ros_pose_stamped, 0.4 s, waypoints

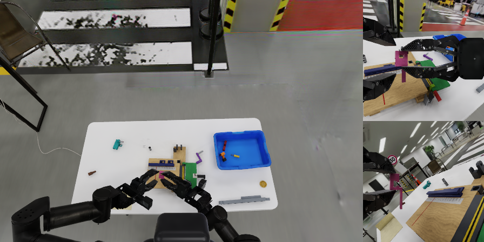R 370 94 177, 53 81 -25, -62 17 -77, 35. L 372 134 181, 58 -56 -60, -62 17 -76, 59. Camera 55 -30 1339, 49 2 -87, 1 -100 -2
right_pose: {position: {x: 0.3699, y: 0.0943, z: 0.1768}, orientation: {x: -0.645, y: 0.458, z: 0.025, w: 0.611}}
right_gripper: {position: 0.0355}
left_pose: {position: {x: 0.3718, y: 0.1336, z: 0.1810}, orientation: {x: -0.475, y: 0.756, z: -0.437, w: 0.108}}
left_gripper: {position: 0.0588}

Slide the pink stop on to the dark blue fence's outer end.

right_pose: {position: {x: 0.3698, y: 0.0943, z: 0.1767}, orientation: {x: -0.645, y: 0.458, z: 0.024, w: 0.611}}
right_gripper: {position: 0.0000}
left_pose: {position: {x: 0.3823, y: 0.1244, z: 0.1720}, orientation: {x: -0.474, y: 0.756, z: -0.437, w: 0.109}}
left_gripper: {position: 0.0595}
